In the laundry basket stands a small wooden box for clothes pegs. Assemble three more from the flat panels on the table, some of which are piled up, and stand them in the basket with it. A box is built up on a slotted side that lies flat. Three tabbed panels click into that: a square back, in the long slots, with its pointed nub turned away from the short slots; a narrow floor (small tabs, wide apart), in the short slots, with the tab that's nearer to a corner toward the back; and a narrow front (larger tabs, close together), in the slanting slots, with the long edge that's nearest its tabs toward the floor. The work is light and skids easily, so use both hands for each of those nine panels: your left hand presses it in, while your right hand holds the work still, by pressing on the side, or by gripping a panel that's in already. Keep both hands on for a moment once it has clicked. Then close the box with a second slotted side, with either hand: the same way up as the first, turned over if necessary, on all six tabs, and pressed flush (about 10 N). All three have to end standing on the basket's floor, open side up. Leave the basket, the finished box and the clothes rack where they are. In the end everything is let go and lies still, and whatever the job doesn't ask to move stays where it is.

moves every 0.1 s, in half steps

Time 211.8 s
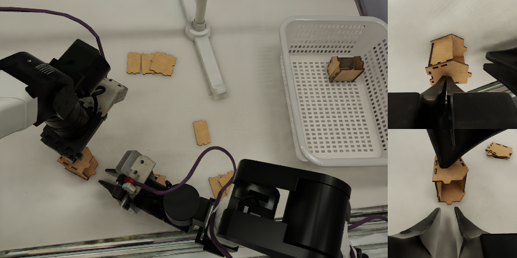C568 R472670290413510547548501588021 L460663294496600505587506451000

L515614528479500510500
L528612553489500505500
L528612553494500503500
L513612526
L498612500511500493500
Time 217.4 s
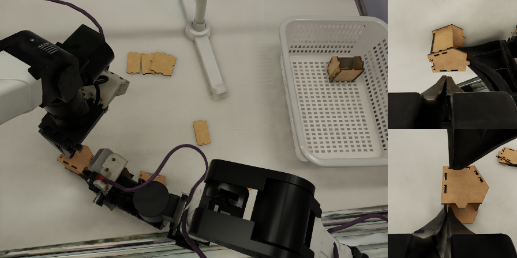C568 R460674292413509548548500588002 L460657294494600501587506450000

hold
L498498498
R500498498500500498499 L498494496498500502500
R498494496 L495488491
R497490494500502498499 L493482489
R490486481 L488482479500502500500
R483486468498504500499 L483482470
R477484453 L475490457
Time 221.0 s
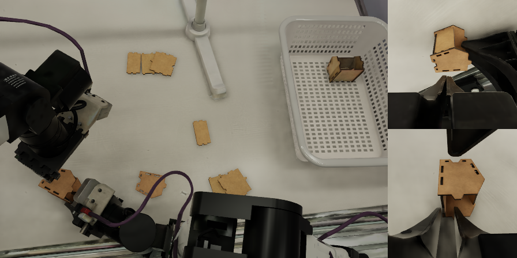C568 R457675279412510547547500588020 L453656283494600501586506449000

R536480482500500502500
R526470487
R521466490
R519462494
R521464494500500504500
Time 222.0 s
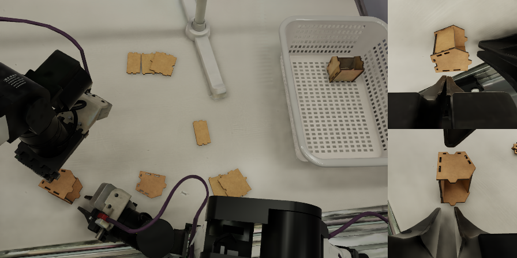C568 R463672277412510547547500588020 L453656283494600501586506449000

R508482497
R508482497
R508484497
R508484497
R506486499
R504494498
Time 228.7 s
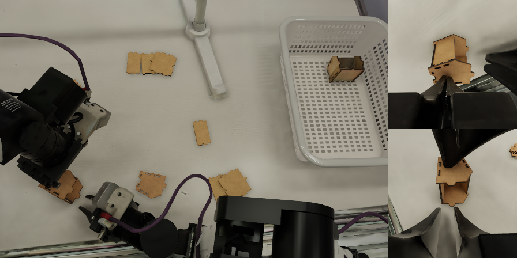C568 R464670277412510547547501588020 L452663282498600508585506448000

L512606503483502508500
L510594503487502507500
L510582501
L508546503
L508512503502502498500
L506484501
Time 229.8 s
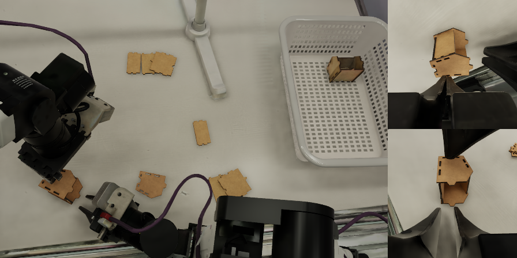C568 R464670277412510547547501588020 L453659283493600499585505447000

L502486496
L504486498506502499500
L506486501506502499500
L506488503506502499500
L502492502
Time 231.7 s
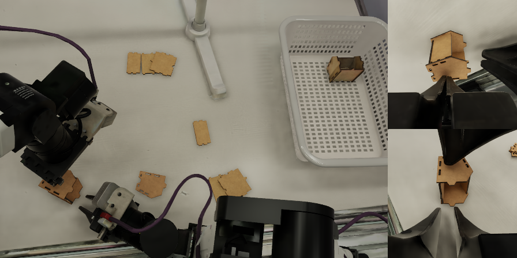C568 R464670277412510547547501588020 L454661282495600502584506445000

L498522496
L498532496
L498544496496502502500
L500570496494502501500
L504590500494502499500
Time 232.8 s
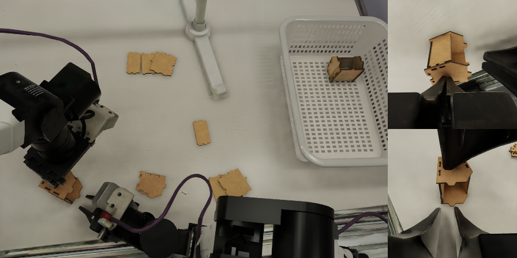C568 R464670277412510547547501588020 L453663282491600496583505445000

L506602505505502494500
L490602479513502489500
L475604453511502491500
L492604481
L507604507492502503500
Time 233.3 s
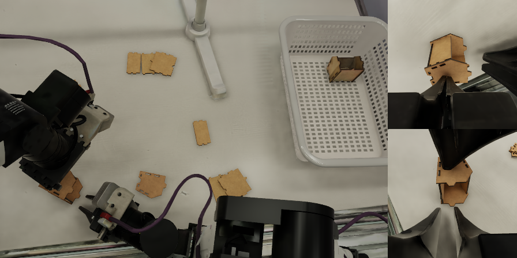C568 R464670277412510547547501588020 L453663281498600507584506446000

L521604532483502506500
L536604558485502506500
L521604531
L506602505507502493500
L490602479515502488500
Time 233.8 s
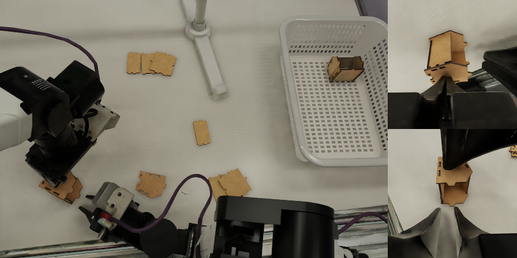C568 R464670277412510547547501588020 L453663281490599494583505445000

L475604453513502489500
L492604481
L507604509492502503500
L522604533483502508500
L536604558485502506500
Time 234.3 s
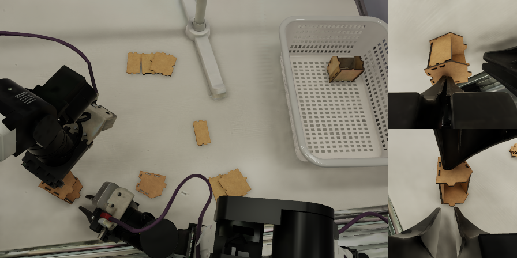C568 R464670277412510547547501588020 L453663281493600500583506445000

L521604531
L506602505507502493500
L490602479515500488500
L477604453511502489500
L492604481
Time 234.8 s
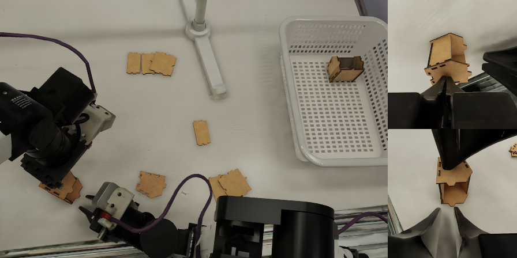C568 R464670277412510547547501588020 L453663281497600506584506446000

L507604507492502503500
L507592507483502506500
L505580507487502507500
L504546504
L501510506
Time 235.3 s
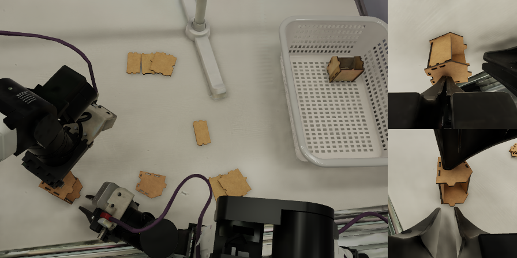C568 R464670277412510547547501588020 L453663281494600502583506445000

L501484506500502500500
L498460502
L498458502
L498458500
L494474495
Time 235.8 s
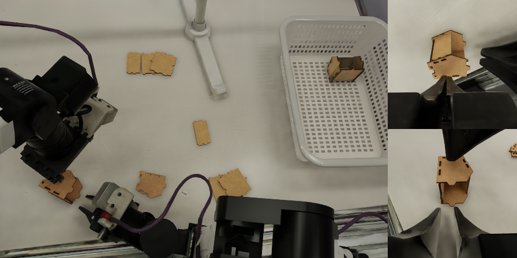C568 R464670277412510547547501588020 L454659283494600502583506445000

L493484493
L494490495
L498492500
L498492502
L500492502
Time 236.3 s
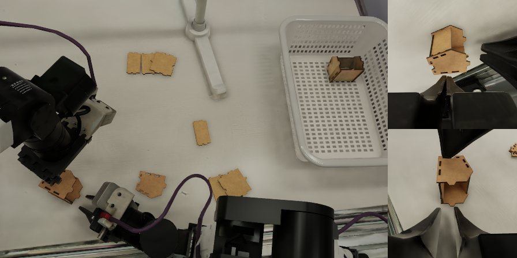C568 R464670277412510547547501588020 L453658282493600501583506445000

L500492502
L500494502
hold
hold
hold
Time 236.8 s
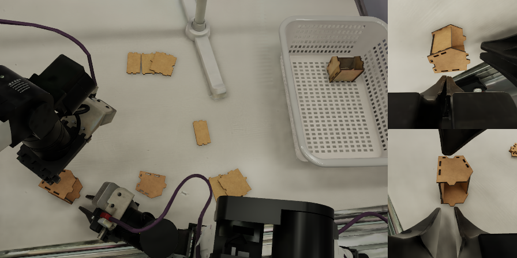C568 R464670277412510547547501588020 L453657282494600501583506444000

hold
L502502504
L503506508502500498500
L504512515
L506518521502502498500
L505526523
L505534525
L504538521
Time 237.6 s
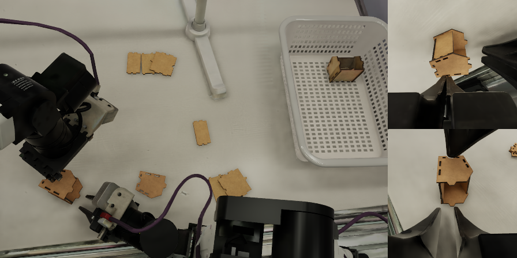C568 R464670277412510547547501588020 L454658284494600502582506443000

L501538512
L500536504498500502500
L494534497
L494530495494498503500
L494528495
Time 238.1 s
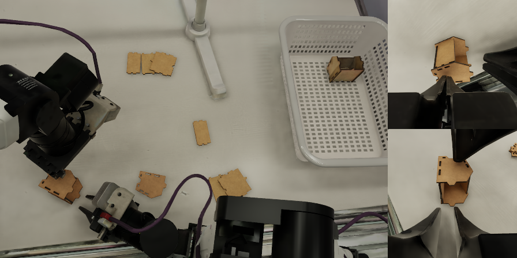C568 R464670277412510547547501588020 L454660285495600503582506443000

L495538493494498503500
L497548494494498501500
L499576494492498501500
L501596494492498501500
L502600496492498499500
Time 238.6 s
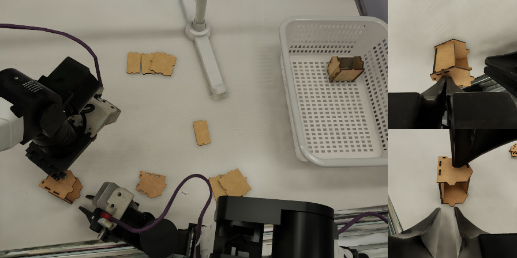C568 R464670277412510547547501588020 L454663285494600502582506443000

L504608496492498499500
L491602473494498497500
L478602445
L473602439494498499500
L473602471488498503500
L472604501477498507500
L472602519475498509500
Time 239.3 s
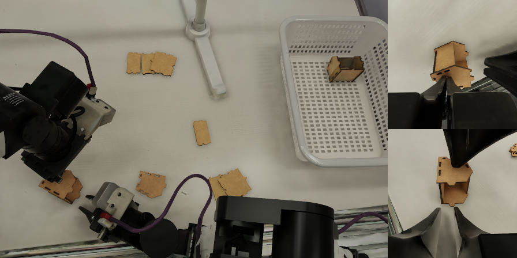C568 R464670277412510547547501588020 L454663285501600506583503444000

L501602524479500512500
L529602531490502513500
L538600504499504512500
L543600477505502509500
L514600463508500499500
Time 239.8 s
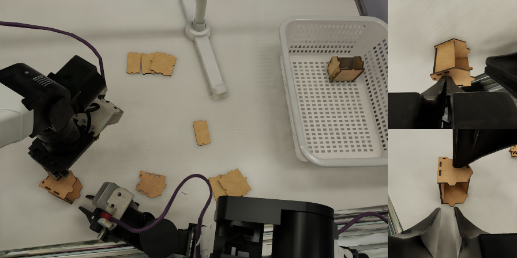C568 R464670277412510547547501588020 L454663285490599501580509441000

L487600450503496492500
L470600440493492487500
L471600471483494492500
L500500500500500500500
L500500500
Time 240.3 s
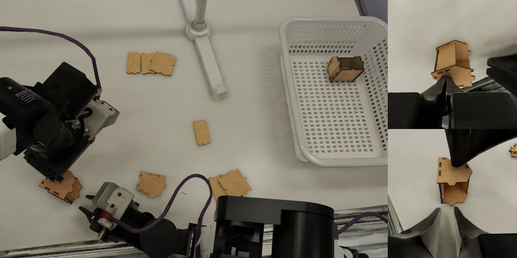C568 R464670277412510547547501588020 L454663285495600508581509442000

L501504490
L497510488
L497510488
L497514488
L497516488
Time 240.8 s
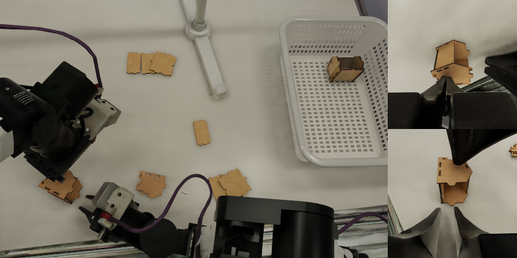C568 R464670277412510547547501588020 L454662285495599510580510441000

L497516488
L499514492
L500508498
L502504502
L502502504
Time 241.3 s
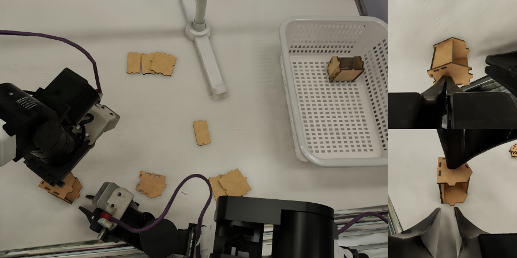C568 R464670277412510547547501588020 L453663283494599508581510442000

L502502504
L498494498498500500500
L495486491496500502500
L495466493498500500500
L496446496
L495432511509498493500
L495424530519496488500
L482436538530492481500
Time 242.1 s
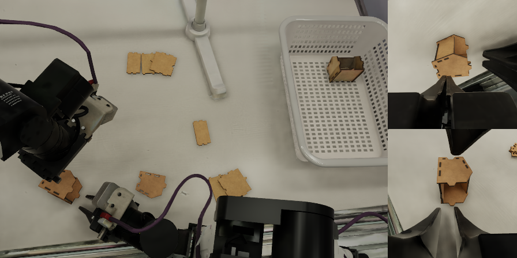C568 R464670277412510547547501588020 L454656285497599514582510444000

L469446543537490478500
L461456546541488474500
L459470546543490473500
L459478542542492470500
L461480544542494468500
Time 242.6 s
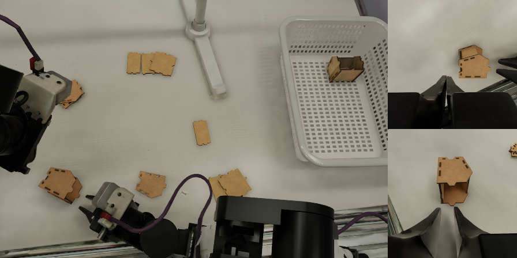C568 R464670277412510547547501588020 L445651291506593537590511457000

R498502500 L465482540537494472500
R494504497 L470482537533496478500
R488510497 L485488528524500485500
R480514496500496500500 L494490519515504490500
R472518497 L502492514511506493500
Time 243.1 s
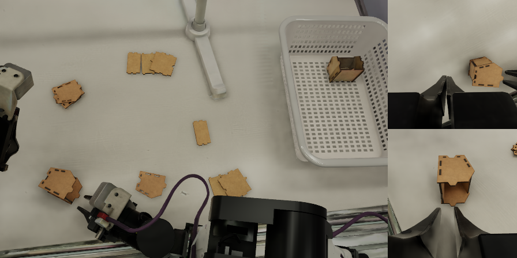C568 R463672277412510547547500588020 L438650295512584552594507467000

R468518498500496498500 L505492513507508495500
R474510499 L503494512506506497500
R476506501 L503494510504506496500
R479506504 L503494510504506496500
R479510504 L503494510504506496500
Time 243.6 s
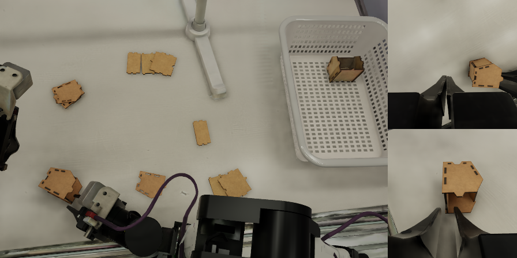C568 R458672277412509547547501588020 L438650295514584553594506466000

R483512506 L503494508504504496500
R485512506 L503496506
R487510509 L502498504
R485508508500498498500
R491508509
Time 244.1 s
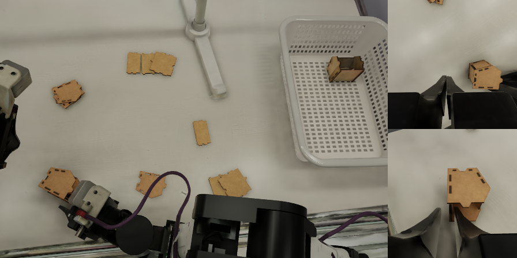C568 R454672277411508545546501589020 L439649296516582555593505464000

R495510509
R499508508500500496494
R499504508500500498494
R499504506500500498495
R499504506
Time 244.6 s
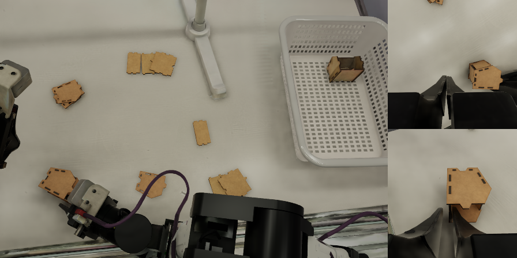C568 R454673278411509545545501589015 L439649296516582555593505464000

R499504506
R500504504
R500504502
hold
hold
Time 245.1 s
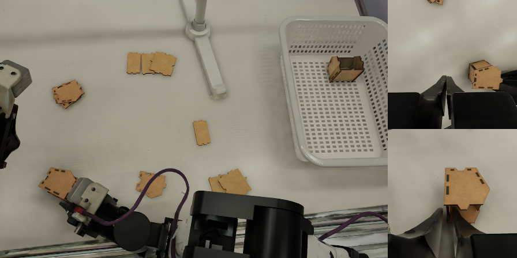C568 R454674278411510545546501589015 L439649296516582555593505464000

hold
hold
R500498500500500500495
R500498500500500500495
R500498500500500500494
hold
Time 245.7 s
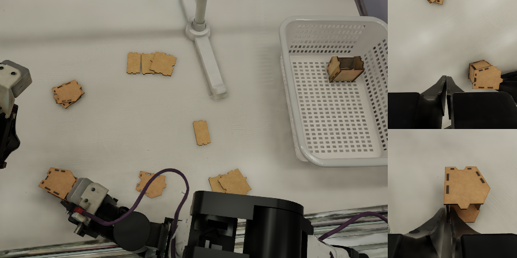C568 R454674278411510545546501589007 L439649296516582555593505464000

hold
R498498500
R498498500500500500495
R498498500500500500495
hold
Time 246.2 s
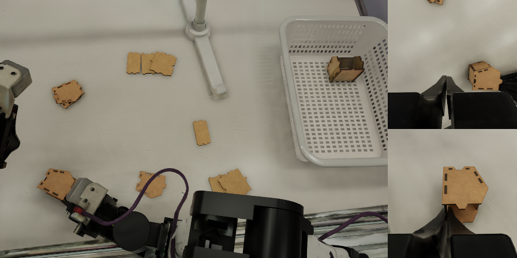C568 R453674279411510545545501589002 L439649296516582555593505464000

hold
R502498500500502498500
R502498500498500496499
R514488502495502491499
R524476503491502489499
R553470508486504482499
R577466513482506480499
R567474512484506484499
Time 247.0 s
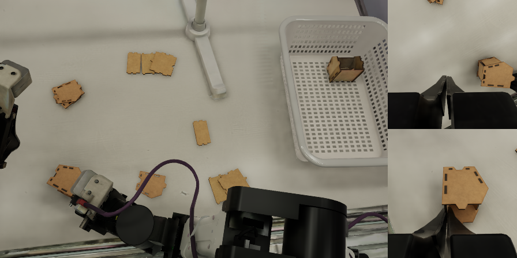C568 R459671280413519546547500588002 L439649296516582555593505464000

R571482512482506484499
R578494509480504482499
R590504508478504477499
R595492513478506479499
R591484510478506481499
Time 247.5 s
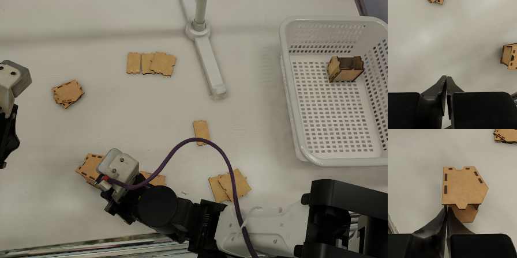C568 R474665284418533547551503586002 L438649296516582555593505464000

R592492506478506479499
R596496505476504477499
R598500503477504475499
R597506501477504475499
R599506499477502473499
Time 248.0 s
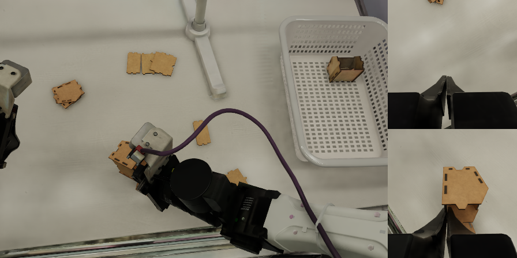C568 R490658288424544547555506583002 L438649296516582555593505464000

R599506497475502473499
R595508497477502473499
R593498498477500475499
R589488500478498477499
R580482503482498480499
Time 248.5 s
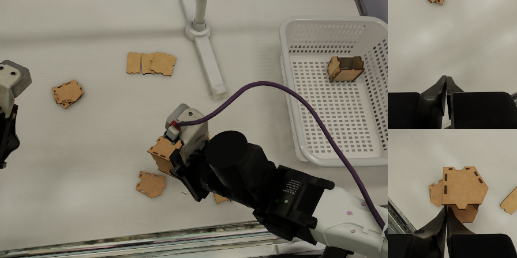C568 R507655291433559544560509579002 L438649296516582555593505464000

R580476505484496480499 L502500502498496500540
R580478501482496480499 L501502506496494498540
R576480501482496480499 L501502508496492498540
R578478501482494480499 L504504517492486495535
R581478499482494480499 L507502527489480493532
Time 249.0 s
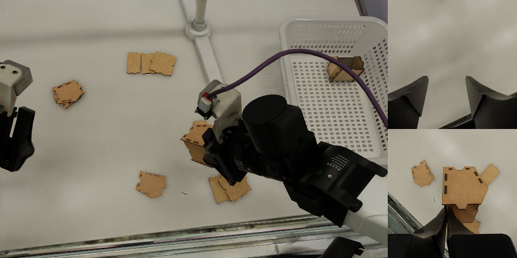C568 R522649295441569541564509577002 L438651296514585551595503468063

R577478499484494482499 L508500533489476493519
R578476501484494480499 L511500544487472492500
R579474499484492480499 L513504546485470492500
R572476500484492482499 L515500548487472492500
R574482502482492482499 L517504550483472492500
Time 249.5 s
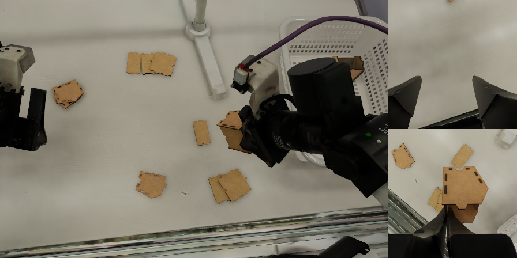C568 R538642300450577539567507574002 L439654303509591540599497485073

R574490500480490480499 L517508548483470494500
R570492500480492482499 L519506544483472494500
R572490502482492482499 L518510540480470496500
R574492502482492482499 L518510538478468498500
R570494502482492482499 L516510534478470498500
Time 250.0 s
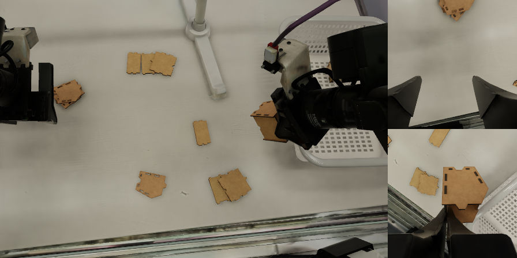C568 R553638305460585533569504572002 L442658312505595529600493503073

R574498504482492482499 L517512532476470499500
R576500505480492482499 L515514528474468499500
R574500504480492482499 L515510526476470501500
R578500505480494480499 L517512526473470503500
R582500503480492478499 L518512522472468503500
